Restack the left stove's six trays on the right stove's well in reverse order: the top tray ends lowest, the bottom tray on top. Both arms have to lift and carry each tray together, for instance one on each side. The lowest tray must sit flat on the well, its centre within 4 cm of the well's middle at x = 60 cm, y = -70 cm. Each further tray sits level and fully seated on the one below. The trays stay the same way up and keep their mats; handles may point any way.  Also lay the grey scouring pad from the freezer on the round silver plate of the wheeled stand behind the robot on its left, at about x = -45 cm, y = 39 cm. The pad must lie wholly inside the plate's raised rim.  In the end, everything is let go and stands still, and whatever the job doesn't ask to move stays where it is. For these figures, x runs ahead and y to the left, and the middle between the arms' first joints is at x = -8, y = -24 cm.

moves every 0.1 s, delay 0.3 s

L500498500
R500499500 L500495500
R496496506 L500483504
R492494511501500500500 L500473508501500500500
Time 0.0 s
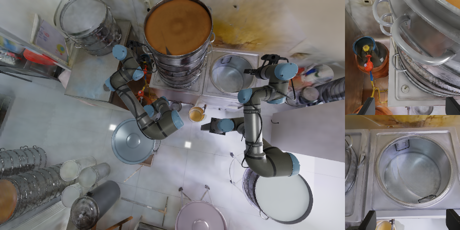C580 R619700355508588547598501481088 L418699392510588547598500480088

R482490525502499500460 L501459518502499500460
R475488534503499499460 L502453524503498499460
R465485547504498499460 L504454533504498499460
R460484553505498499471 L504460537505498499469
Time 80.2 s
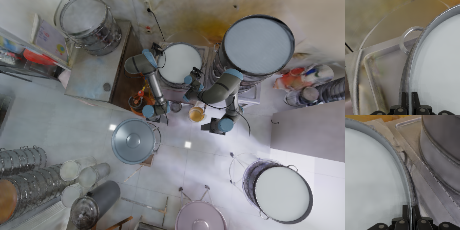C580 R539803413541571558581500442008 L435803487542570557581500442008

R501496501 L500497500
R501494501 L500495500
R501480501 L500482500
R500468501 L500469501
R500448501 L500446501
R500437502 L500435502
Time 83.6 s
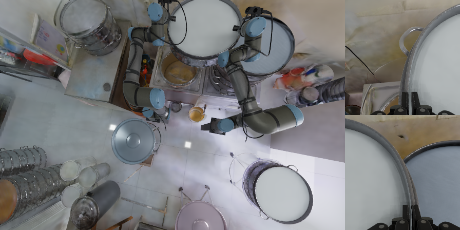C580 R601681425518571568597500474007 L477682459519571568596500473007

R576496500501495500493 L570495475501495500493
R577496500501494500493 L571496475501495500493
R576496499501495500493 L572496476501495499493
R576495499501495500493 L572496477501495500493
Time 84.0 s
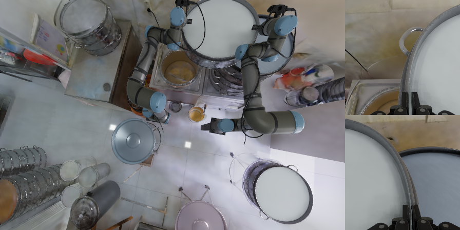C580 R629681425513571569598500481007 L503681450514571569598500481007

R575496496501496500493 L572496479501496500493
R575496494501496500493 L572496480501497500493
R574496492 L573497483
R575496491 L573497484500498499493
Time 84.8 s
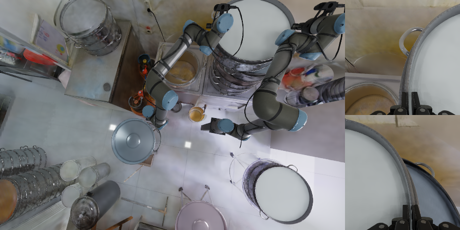C580 R684681423506571570599501490007 L556681435507571570599500490007

R535497494 L534497494
R523496496 L523497496
R508496498 L508497498
R504495499 L504497499
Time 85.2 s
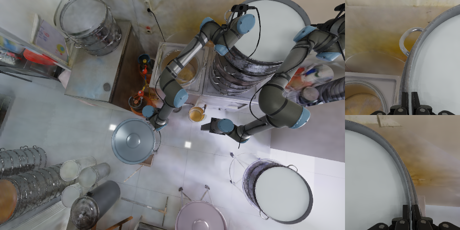C580 R706681419506571570599501490007 L578681431507571570600500490007

R500496499 L500497499
R500496500 L500496499
R500496500 L500494499
R500496500 L500494499
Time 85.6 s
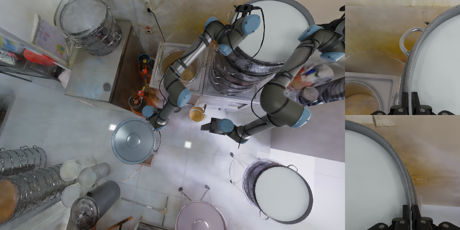C580 R710681418506571570599501490007 L582682431507571570600500490007

R500496500 L500496499
R500497499 L500497499
R500497499 L500498499
hold
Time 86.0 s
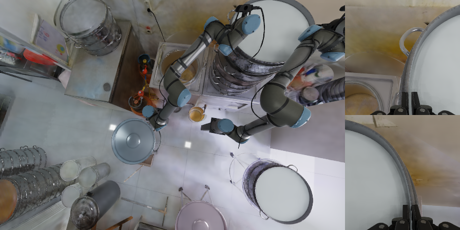C580 R710681419506571570599501490007 L582681431507571570600500490007

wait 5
R500505500 L500504501501500501493
R500510501501500500493 L500508501
R500517501 L500513501
R500519501 L500516500501500500493
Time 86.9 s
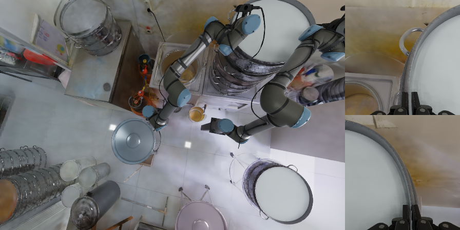C580 R710680418506571570600501490007 L582681430507570571600500490007

R500519500 L500516500
R500517500 L499515500
R500514500 L500512500
R500511500 L500510500
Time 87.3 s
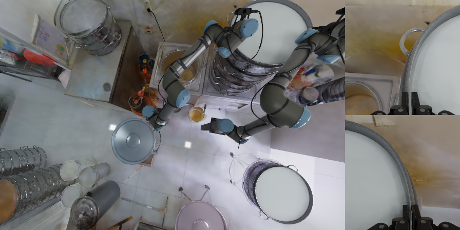C580 R710686419507570571600501490007 L582686431507570571600500490007

R500507500 L500506500
R500505500 L499503500
R500503500501500500528 L500501500500500500528
R500503500501500500528 L500501500500500500528
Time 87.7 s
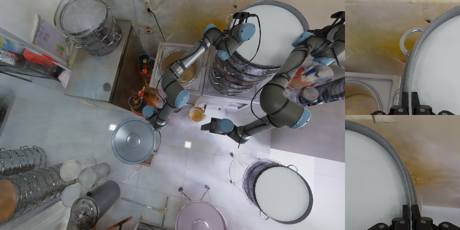C580 R710690419506570571600501490007 L582690431507569572600500490007

R500502500500500500528 L500500500500500500528
R500505500499500501516 L499502500500500501517
R500505500 L500503500500500501505
R500505500 L500503500
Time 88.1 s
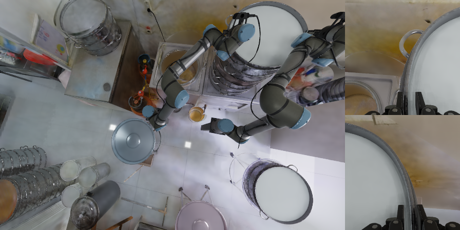C580 R710690419507569572600500490026 L582690430507569572600500490024

R501505500 L501503500
R501504500 L500503501
R501503500
hold
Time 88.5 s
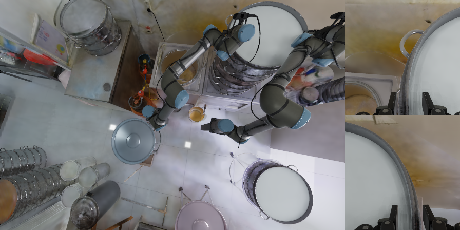C580 R709690418506569572600501491035 L582690430507569572600501490035

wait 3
R500498500 L500499500
R499497500 L500497500
R499488498 L500487498
R499480497 L499478496
R498465489 L488468493
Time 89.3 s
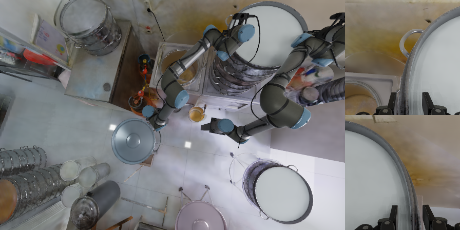C580 R710691418506570571600501490035 L582690430506569572600501490035

R498457481 L477464490
R497457463 L452476490
R496463452 L435491491
R495471444 L423505492
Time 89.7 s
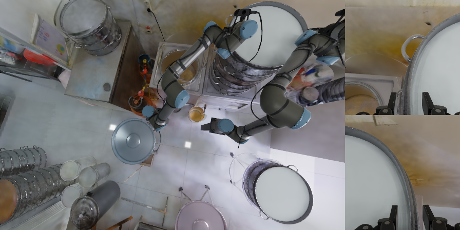C580 R709684416506570571600501490035 L580683429506569572600501490035

R495476446 L423505492
R496481454 L423508492500500499540
R496484462 L423508492499500499540
R497490477 L423508492498499499540
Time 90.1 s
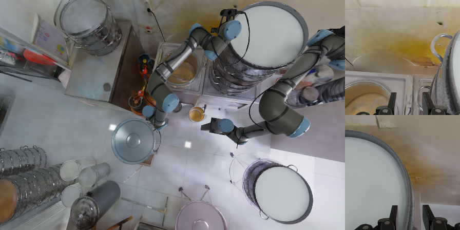C580 R708671399506570571600501490035 L557681426506569572600501490035

R498493485 L422508492498498499539
R499496495 L423508492497497499527
R499497497 L423509492497497499514
R499498499 L423509492495495498500
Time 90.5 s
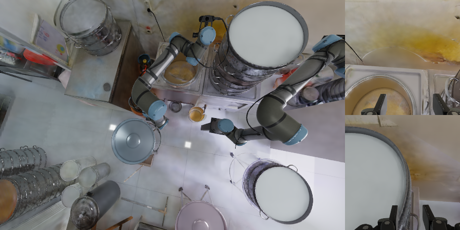C580 R708667387506570571600501490035 L529685423506571570600500491068

R499498499 L423510492494495498500
R499498499 L423510492492494498500
L423510491492493498500
L423511491492492498500
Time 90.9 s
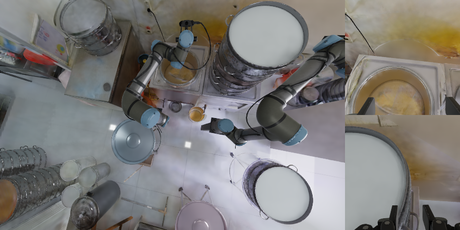C580 R708666386506570571600501490035 L500689420504574567600498496087

L424512491492492498500
L424514491491493498500
L425515490491493497500
L425517489491493497500
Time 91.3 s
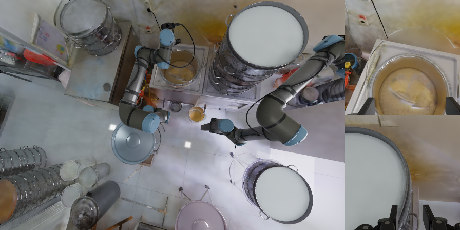C580 R707666386506570572600501490035 L472693417500581559600496505087

L425518489491492497500
L426520489491492498500
L427522489491492498500
L428524488491493498500
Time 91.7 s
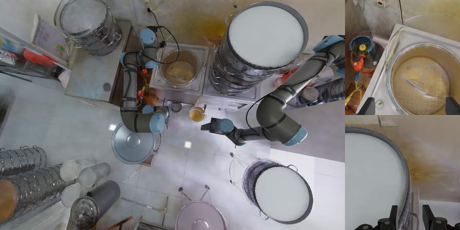C580 R707666386506570572600501490035 L444700414498587549599493515087

L428525487491492497500
L429527487491492498500
L429528487491492498500
L430530487491493498500
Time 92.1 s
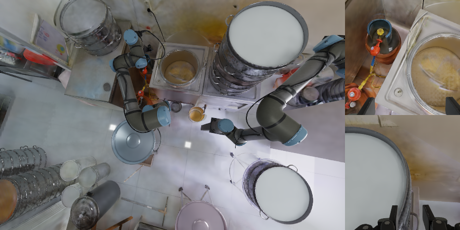C580 R707666386506570572600501490035 L417708410497592538596493526087

L430531486491493497500
L431534486491493497500
L432535486491492497500
L433536485491492498500
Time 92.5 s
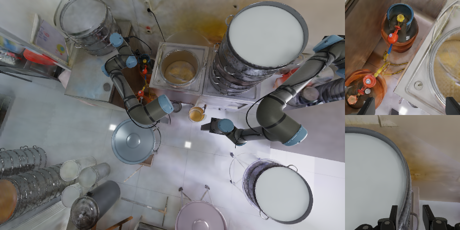C580 R707666386506570572600501490035 L390719405496596527593494536087

L433536485491492498500
L433536486492493498500
L433536486492494498500
L433536486493495499500
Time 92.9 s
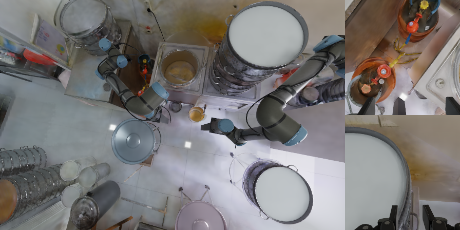C580 R707666386506570572600501490035 L365732400498599515589495546087

L433536486494495499500
L433536486496496499500
L433536486496497499500
L433536486497498500500
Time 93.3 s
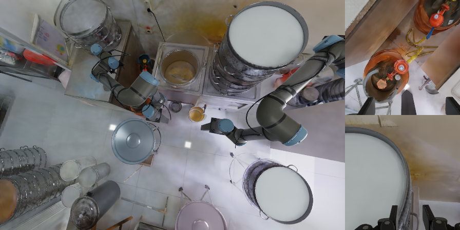C580 R707666386506570572600501490035 L341746394499600505585498553087

L432536486
L433537486
L433538487
L436541488
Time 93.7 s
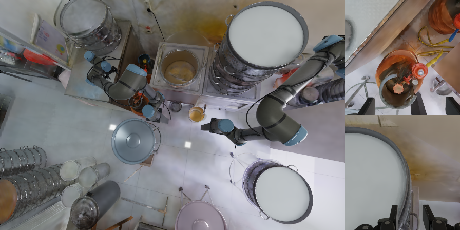C580 R707666386506570572600501490035 L316760389500600500583500556087

L437542488
L442543489
L446541491
L458535494
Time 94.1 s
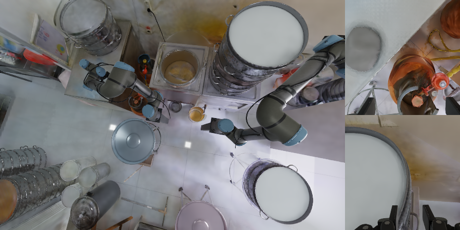C580 R707666386506570572600501490035 L292774384500600500583500556087

L467528495
L480517497
L487510498
L495503499
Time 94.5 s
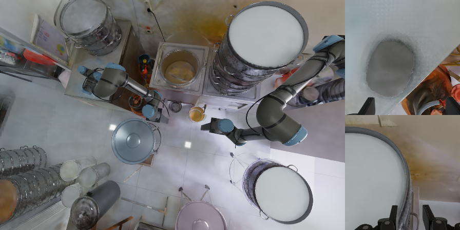C580 R707666386506570572600501490035 L274789381500600500583500556087

L497501499
hold
hold
hold
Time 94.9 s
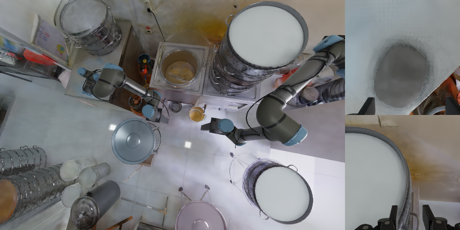C580 R707666386506570572600501490035 L270793380500600500583500556087

L498501501500502500500
L497504501500505500500
L493506502500512500500
L491507502500518500500
L489507503500521500500
L489507503500520500500
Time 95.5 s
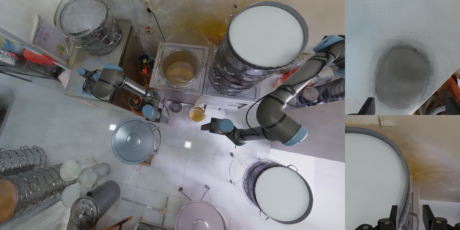C580 R707666386506570572600501490035 L269794380500600500585500553087

L492512502500513500500
L496518501500507500500
L500521500
L501521500
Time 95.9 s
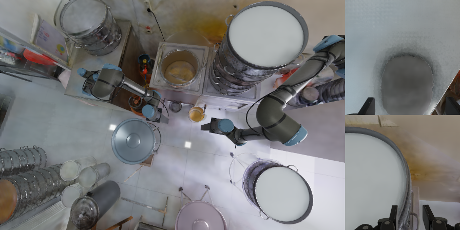C580 R707666386506570572600501490035 L266796381500600500595500530087

L501517500
L501514500
L501508500
L501505500
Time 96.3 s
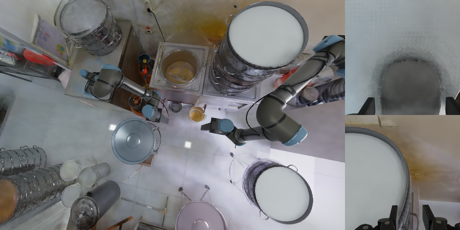C580 R707666386506570572600501490035 L265803381500600500596500527087

L501503500500500500460
L501502500500500500460
L501502500500500500460
L501501500500500499460
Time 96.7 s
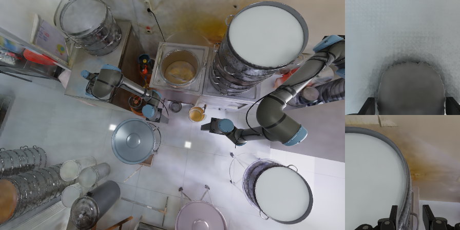C580 R707666386506570572600501490035 L265806381500600500596500527087

L501501500500500499460
L501501500500500500460
hold
hold
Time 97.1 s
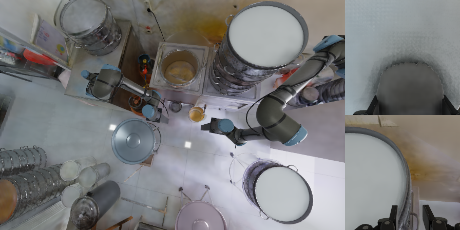C580 R707666386506570572600501490035 L265806381500600500596500527074

hold
L500497500
L500496500
L500485500
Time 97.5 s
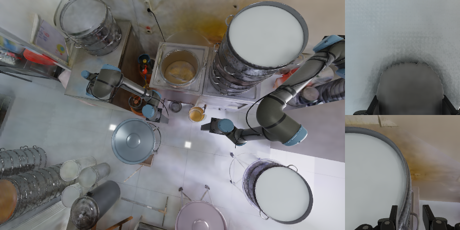C580 R707666386506570572600501490035 L265806381500600500596500527074

L499475500
L503464486
L507461472
L515472450
L519486439
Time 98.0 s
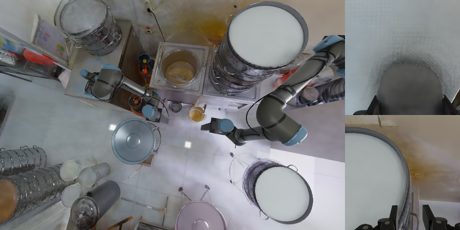C580 R707666386506570572600501490035 L266801381500600500596500527074

L522497430500498500490
L522497430
L522498429500496500490
L522498430500496501490
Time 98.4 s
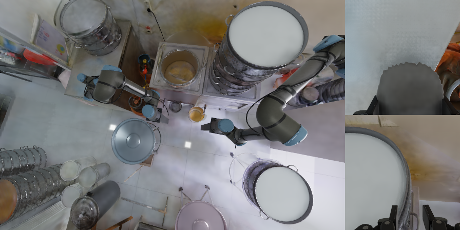C580 R707666386506570572600501490035 L272793363500600500596499527074

L521498430500494501490
L521498430500495501490
L521504430500494500490
L522511431500494500490
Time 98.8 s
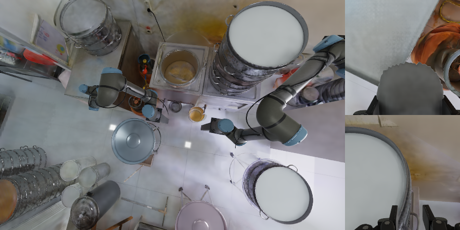C580 R707666386506570572600501490035 L280793337501600500595499532074

L521522434500494500490
L520529436500495501490
L518539441500495501490
L518545444500494500490
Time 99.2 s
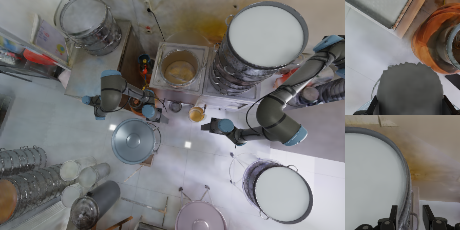C580 R707666386506570572600501490035 L289796311501600500592499539074

L517550448500494500490
L516551449500494500490
L516553450500495500490
L516553451500496500490
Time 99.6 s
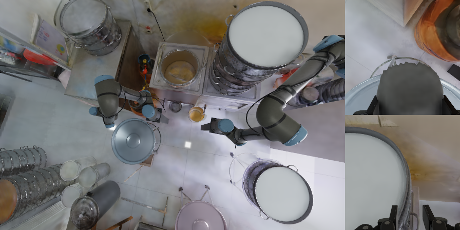C580 R707666386506570572600501490035 L296810290500600500589500545074

L516555453
L515557456
L512559464
L510560470
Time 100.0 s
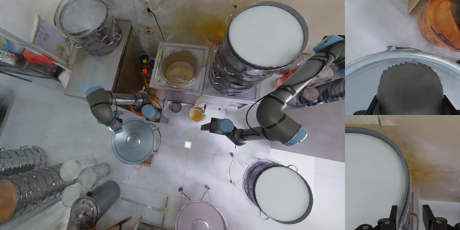C580 R707666386506570572600501490035 L302829271500600500586500551074

L505552481
L503544489
L500528497
L499518498
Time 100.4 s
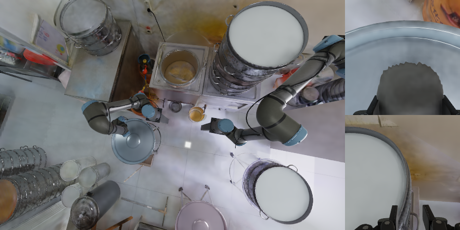C580 R707666386506570572600501490035 L306851259500600500586500551074

L498506499
L499502499
hold
hold
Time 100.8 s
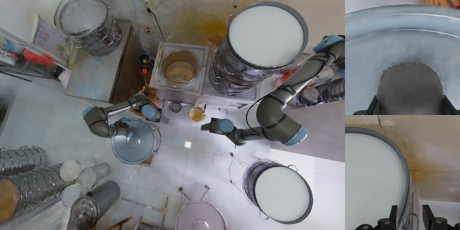C580 R707666386506570572600501490035 L307861257500600500586500551074

L499505500
L499510500
L499517500
L499518499
L499518499
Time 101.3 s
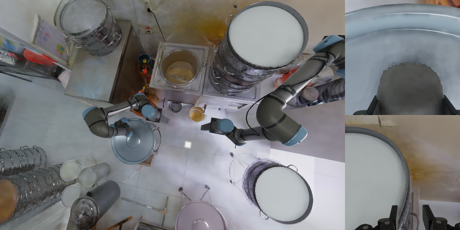C580 R707666386506570572600501490035 L307862257500600500586500551074

L499516500
L499512500
L499509500
L499505500
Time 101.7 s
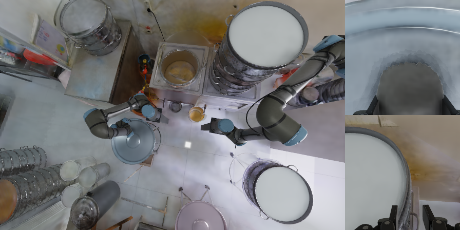C580 R707666386506570572600501490035 L307868257500600500586500551074

L499503500
L499501500500500500514
L499501500500500500514
L499501500500500500514
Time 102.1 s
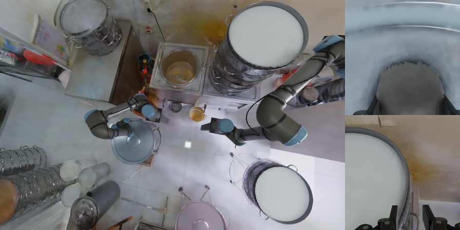C580 R707666386506570572600501490035 L307871257500600500586500551074

L500500500500500500510
hold
hold
L500494500
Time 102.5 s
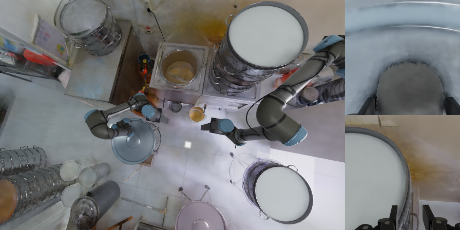C580 R707666386506570572600501490035 L307871257500600500586500551088

L500488500
L500467500
L499451500
L499438499
L499437500
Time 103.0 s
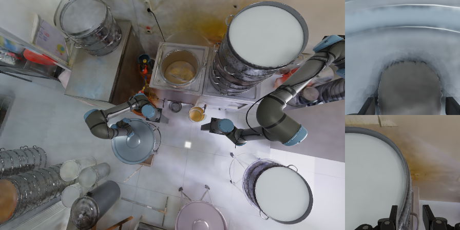C580 R707666386506570572600501490035 L307869257500600500586500551087

L500446500
L500455500
L500476500
L500489500
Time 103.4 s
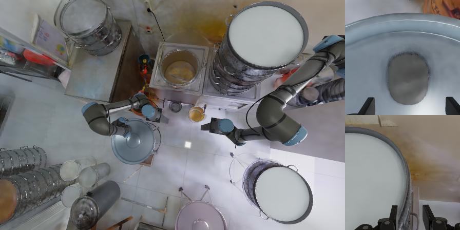C580 R707666386506570572600501490035 L306848257500600500586500551087

hold
hold
hold
hold
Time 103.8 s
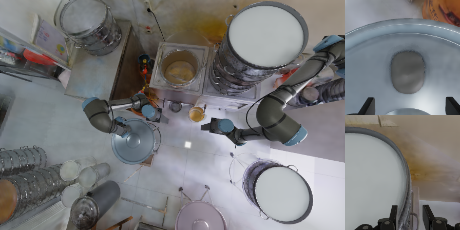C580 R707666386506570572600501490035 L306839257500600500586500551087

hold
hold
hold
hold
